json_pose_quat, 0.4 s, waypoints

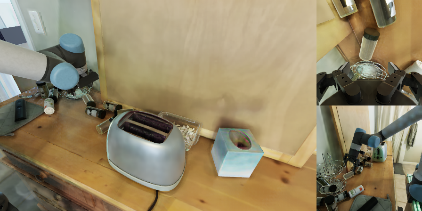R 527 77 98, 26 35 -90, -95 27 -17, 85. Camera 35 -561 526, 75 34 -57, 44 -90 5
{"arm": {"position": [0.527, 0.077, 0.098], "rotation": [0.216, -0.603, 0.766, 0.058], "gripper": 0.085}}

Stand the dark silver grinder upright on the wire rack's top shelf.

{"arm": {"position": [0.525, 0.079, 0.094], "rotation": [0.215, -0.602, 0.767, 0.061]}}
